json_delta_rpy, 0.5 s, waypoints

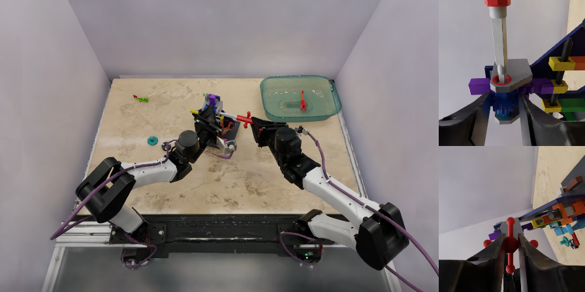R 338 -115 240, 94 21 -27, -30 9 -95, 18. L 378 38 240, 84 -54 0, 1 0 -100, 35. Camera -155 12 954, 48 0 -87, 0 -100 0

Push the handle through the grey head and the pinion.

{"right": {"position": {"x": 2.4, "y": 6.4, "z": 0.4}, "rotation": {"roll": 0.2, "pitch": -0.1, "yaw": -0.1}, "grip": 0.00}, "left": {"rotation": {"roll": 0.1, "pitch": 0.0, "yaw": -0.1}, "grip": 0.00}}
